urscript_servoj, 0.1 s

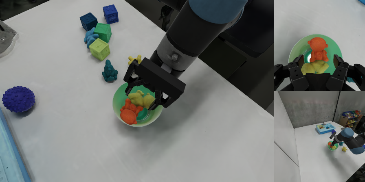R joints -175 -56 121 -179 -99 -18, 580 152 126, 41 -11 -90, 31 -91 26, 65. Camera 713 280 533, -31 -33 -89, -75 66 1
servoj([-3.0470, -0.9832, 2.1166, -3.1250, -1.7220, -0.3123])
rq_move(60)

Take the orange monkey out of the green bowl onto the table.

servoj([-3.0419, -0.9157, 2.0915, -3.1727, -1.7388, -0.3077])
